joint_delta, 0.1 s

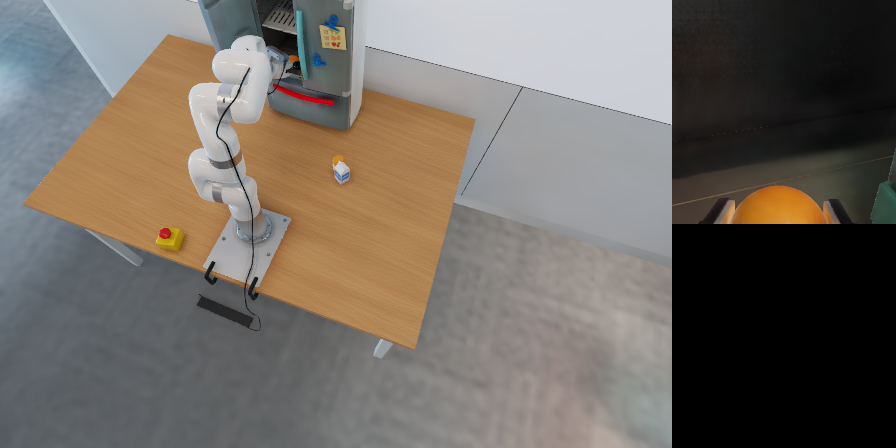R joints 10 5 4 55 -104 31 122, 601 92 255, 84 -28 -46, -32 -95 0, 46. Camera -451 -514 1257, 42 17 -89, 37 -93 -1

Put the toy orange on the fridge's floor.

R497538498540492494500455
